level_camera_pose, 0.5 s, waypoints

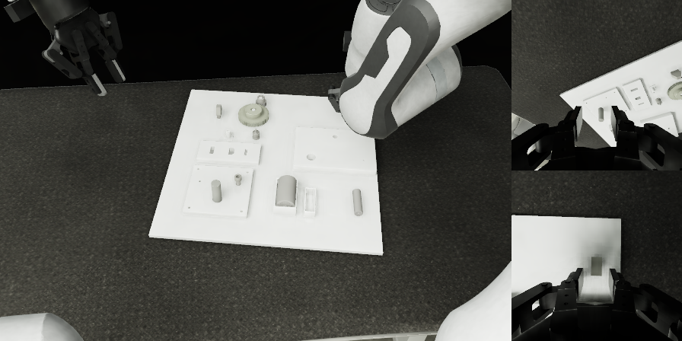R 193 671 758, 4 94 33, 100 -1 -9, 30. L -247 507 668, 38 89 -25, 56 0 83, 33. Camera 706, -1 74 67, 100 1 0
R548668440504594533600499491030 L438627417538589475556500583033

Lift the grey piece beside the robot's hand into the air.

R548667439504594533600499491000
